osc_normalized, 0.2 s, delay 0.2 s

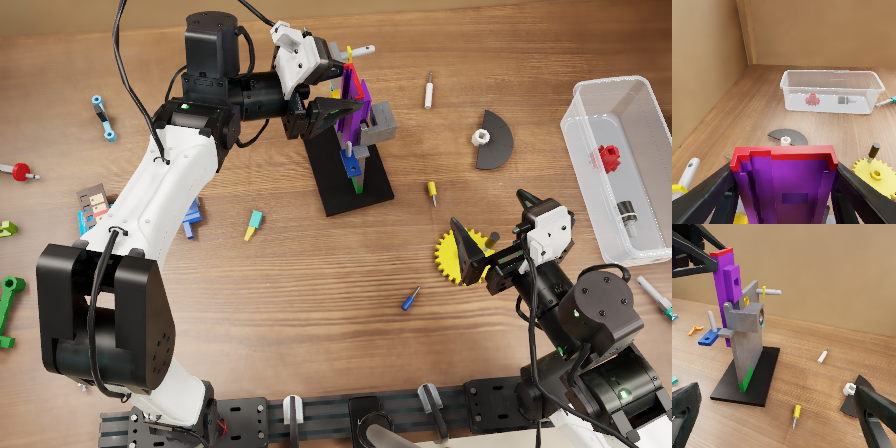R 218 -167 240, 93 34 -14, 35 -94 0, 95. L 392 3 282, 21 -95 -23, -98 -20 -6, 53. Camera -41 47 891, 37 -2 -93, -8 -100 -1

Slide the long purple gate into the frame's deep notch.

[0.000, 0.000, 0.000, 0.000, 0.000, 0.000, -1.00, -0.003, 0.001, -0.029, -0.006, -0.001, -0.001, -0.06]
